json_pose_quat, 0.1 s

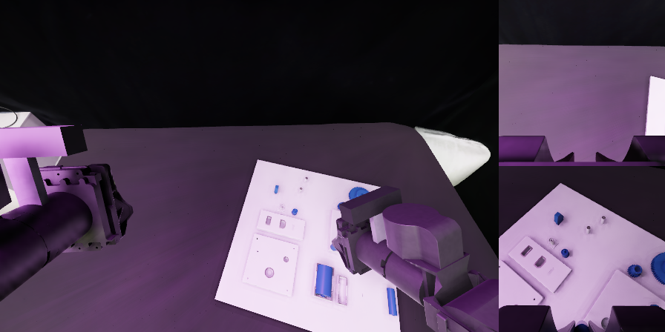R 301 -148 79, 63 22 -74, 32 -95 -1, 13. L 335 248 232, 74 0 -67, 0 -100 0, 25. Camera 208 49 547, 54 -3 -84, -5 -100 0
{"right": {"position": [0.301, -0.148, 0.079], "rotation": [0.062, -0.921, -0.149, -0.355], "gripper": 0.013}, "left": {"position": [0.335, 0.248, 0.232], "rotation": [0.001, -0.913, 0.002, -0.407], "gripper": 0.025}}

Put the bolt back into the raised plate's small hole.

{"right": {"position": [0.307, -0.169, 0.075], "rotation": [0.047, -0.929, -0.117, -0.347], "gripper": 0.000}}
